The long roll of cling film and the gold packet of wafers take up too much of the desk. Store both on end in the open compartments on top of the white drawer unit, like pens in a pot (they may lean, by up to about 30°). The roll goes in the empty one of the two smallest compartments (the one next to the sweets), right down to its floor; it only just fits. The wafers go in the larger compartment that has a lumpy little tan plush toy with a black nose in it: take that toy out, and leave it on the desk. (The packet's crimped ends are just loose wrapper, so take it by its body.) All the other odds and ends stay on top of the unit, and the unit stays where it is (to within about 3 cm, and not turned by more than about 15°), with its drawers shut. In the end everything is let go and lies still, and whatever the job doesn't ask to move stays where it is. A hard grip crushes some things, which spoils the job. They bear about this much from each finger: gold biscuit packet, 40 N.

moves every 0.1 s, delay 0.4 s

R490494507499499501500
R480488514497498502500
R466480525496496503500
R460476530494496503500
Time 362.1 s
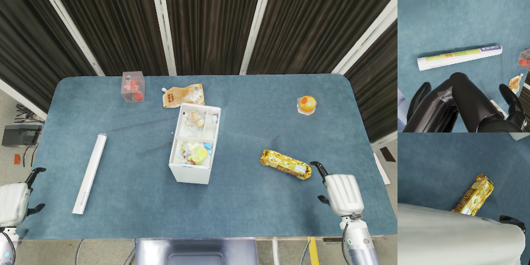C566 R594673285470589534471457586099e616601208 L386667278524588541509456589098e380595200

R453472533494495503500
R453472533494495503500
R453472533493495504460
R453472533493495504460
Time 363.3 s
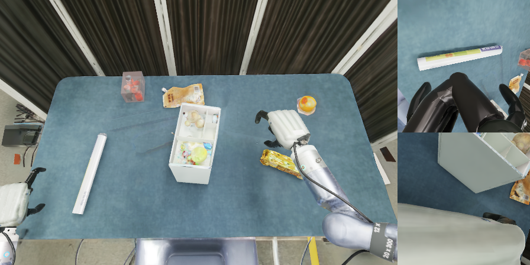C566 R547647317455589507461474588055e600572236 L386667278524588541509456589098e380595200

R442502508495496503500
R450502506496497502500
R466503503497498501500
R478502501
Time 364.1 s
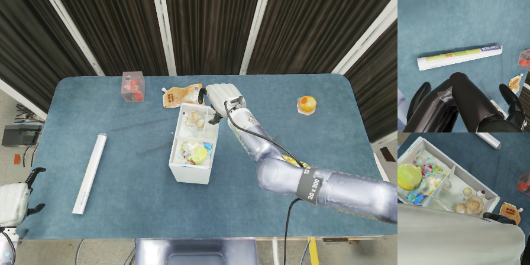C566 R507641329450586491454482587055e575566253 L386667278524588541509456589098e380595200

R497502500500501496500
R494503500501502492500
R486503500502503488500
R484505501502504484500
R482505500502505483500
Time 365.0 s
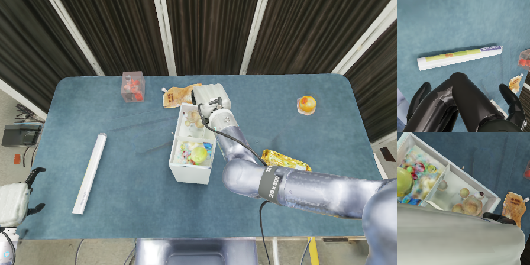C566 R502643329468595496456489589055e557562255 L386667278524588541509456589098e380595200

R496519496
R501515498
R502511499
R502509498
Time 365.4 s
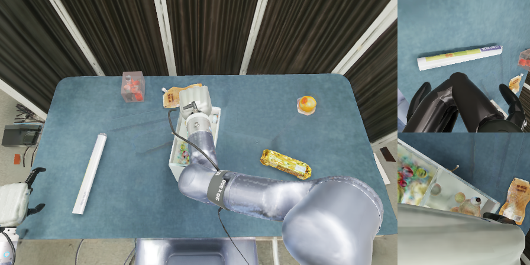C566 R497647329487599501460494591055e539564255 L386667278524588541509456589098e380595200

R502509498
R502507498
R502507498
R502507498
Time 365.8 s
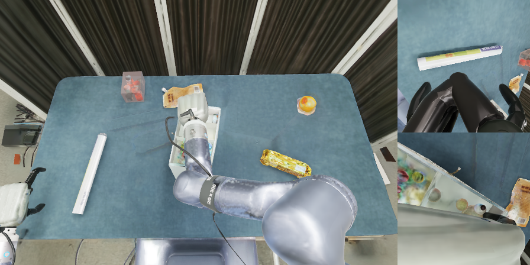C566 R496653328488599501461494592055e536568256 L386667278524588541509456589098e380595200

R501507497
R501505498499500500460
R501504498499500500460
R502503498499500500471
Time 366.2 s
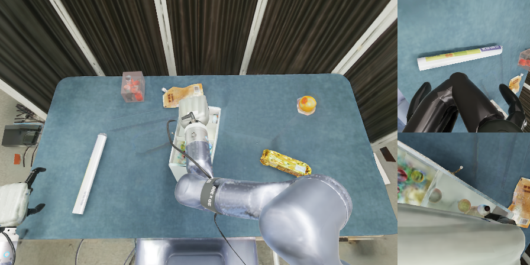C566 R497655328488599501461494592055e536570256 L386667278524588541509456589098e380595200

R501503499499500500471
R501502499499500500471
R501502499
R501501499
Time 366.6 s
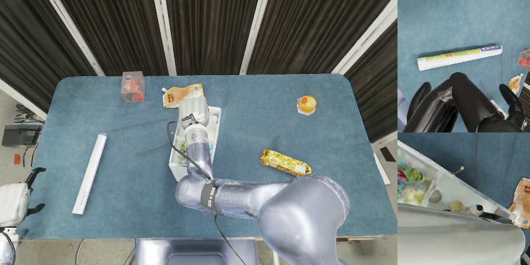C566 R497656328488599501460494592036e536570257 L386667278524588541509456589098e380595200

hold
hold
R500498500
R499495500
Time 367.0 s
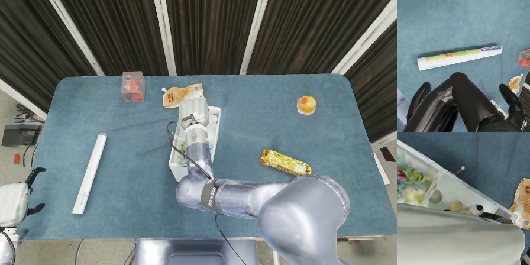C566 R497657327488599501460495592036e536570257 L386667278524588541509456589098e380595200

R498493500
R496491501
R497493502
R497495502
R497497501
R498497501
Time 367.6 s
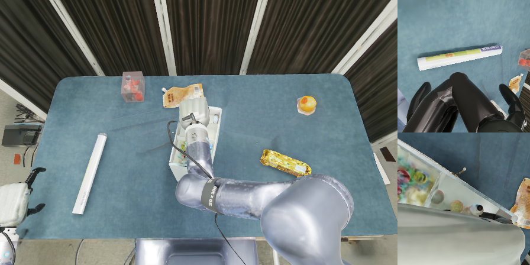C566 R497656327489599499461496592035e536569256 L386667278524588541509456589098e380595200

R498497501
R497497502
R498497502
R498498501
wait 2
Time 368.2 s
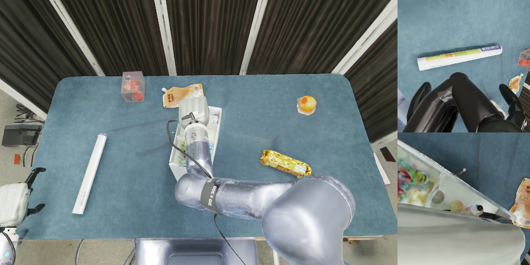C566 R497655327489599500461496592035e536569256 L386667278524588541509456589098e380595200

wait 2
R500486500
R500473500
R503461502
R507459502
R531473506500503501490
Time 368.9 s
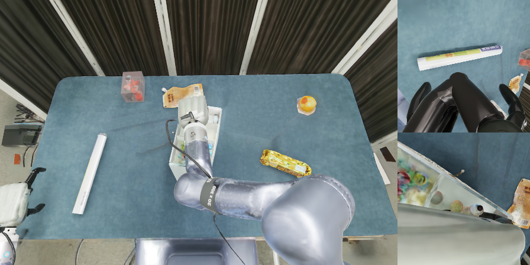C566 R497654327489599500460496592035e537567256 L386667278524588541509456589098e380595200

R551489509500504501490
R567500511500505500490
R567500512500504500490
R566506511500504500490
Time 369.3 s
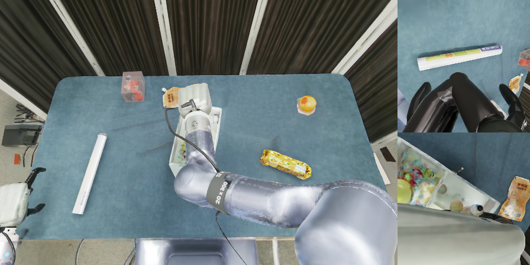C566 R499640328489599501460495592035e542559252 L386667278524588541509456589098e380595200

R565511511500504500490
R552531508499504499490
R541547506499505499490
R525562501498504499490
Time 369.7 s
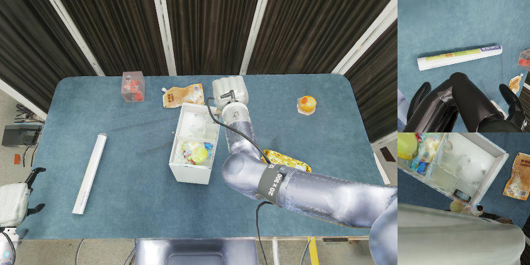C566 R523638333488599502465494594035e558557252 L386667278524588541509456589098e380595200

R518566500499504499490
R512568499499503500490
R512568499499503500490
R513567499499503499490
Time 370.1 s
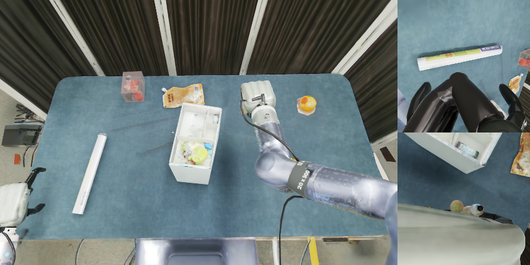C566 R541651337488599503471494596035e568566255 L386667278524588541509456589098e380595200

R512567498499503499490
R510564497499503500490
R509560497499503500490
R505547496
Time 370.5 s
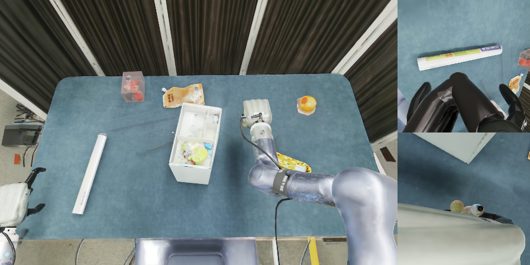C566 R547677338488599503476494597035e568587261 L386667278524588541509456589098e380595200

R501535495
R500523497
R500518497
R500510498
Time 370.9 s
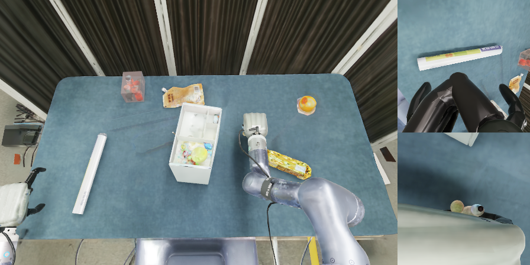C566 R551699339489599504480494598035e565608261 L386667278524588541509456589098e380595200

R500505498
R501503497
R501503497
R501503498
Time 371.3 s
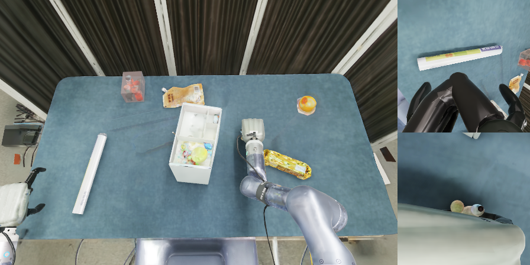C566 R551707338489599504480494598034e563616259 L386667278524588541509456589098e380595200

R501503498
R500502498
R500502498
hold
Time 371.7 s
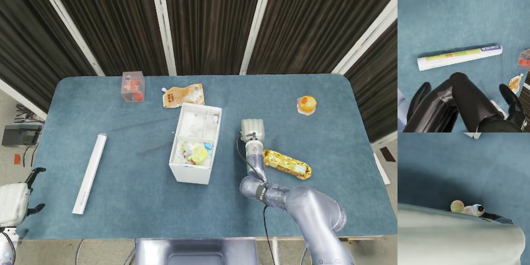C566 R551708338489599504480494598034e563617259 L386667278524588541509456589098e380595200

hold
R500501499499500500540
R500501499499500500540
R500501500499500500530
R500497503501500500510
R500497502501500500505
R500498501
hold
R500499502
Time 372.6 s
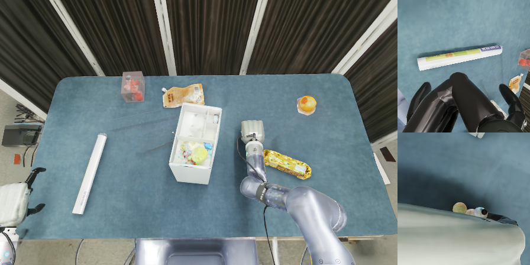C566 R551709337489599502480496598063e563617259 L386667278524588541509456589098e380595200

R500484501500500500519
R500470500500500500519
R509460496501507498511
R519460489500513495500
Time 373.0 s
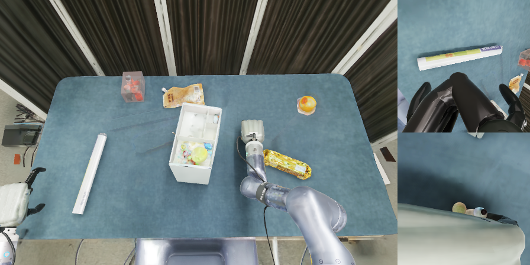C566 R551709338489599503480495598063e563616259 L386667278524588541509456589098e380595200

R524474480498518494500
R528485476498521493500
R528492472497522493500
R527493471497521493500
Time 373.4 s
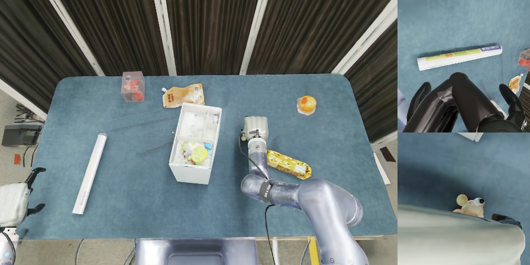C566 R553698335491600502485496599079e565607261 L386667278524588541509456589098e380595200

R527493471497521493500
R528494471497522492500
R527509475498517494500
R525524477499511496500
